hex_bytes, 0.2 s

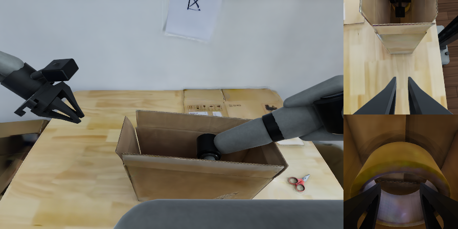R 160 625 235, 23 97 -7, 9 5 99, 50. L -214 290 265, 57 82 -5, -9 0 -100, 14. Base. Camera 671, 1 72 69, 100 -1 0

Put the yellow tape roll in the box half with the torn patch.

80C7E583B81680780A3E4800800800800800800D65800800800
